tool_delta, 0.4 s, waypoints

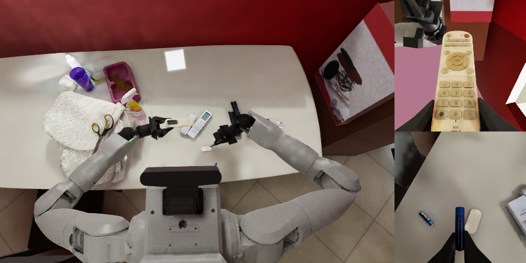R 115 1142 318, -58 76 -29, -45 0 89, 9. L -113 1045 384, 95 -23 19, -20 -1 98, 44. Camera 1302, 1 95 31, 100 -1 0

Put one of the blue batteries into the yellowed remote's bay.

R635595470487503516491 L500500500500500500456
